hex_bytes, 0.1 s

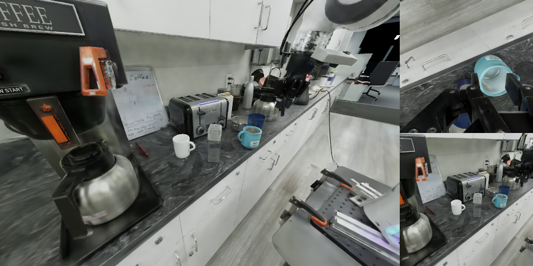R 312 152 479, -11 99 3, -94 -10 -31, 38. Camera 368, -1 49 87, 100 2 0

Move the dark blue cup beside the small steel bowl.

7787C083A8047B77C190F
